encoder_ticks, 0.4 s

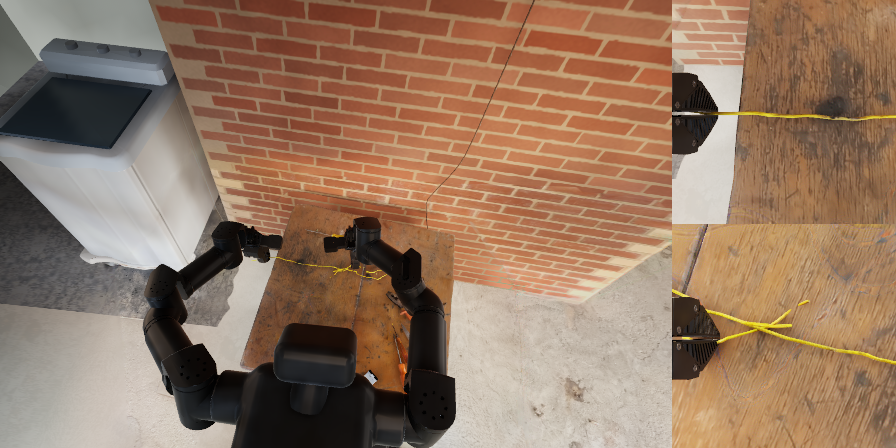R joints -84 -9 116 -47 -28 24 61, 581 -84 15, 1 0 -100, 98 21 1, 2. L joints -66 45 -79 -74 -4 22 -58, 577 265 19, 25 -11 -96, -97 5 -25, 2. Camera -118 -45 1323, 56 3 -83, 9 -100 2
1094,1950,3372,1510,1724,2319,2742,2,1294,2565,1145,1210,2008,2304,1391,2

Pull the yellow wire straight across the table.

1096,1953,3373,1514,1726,2316,2745,0,1294,2565,1145,1210,2008,2304,1391,0
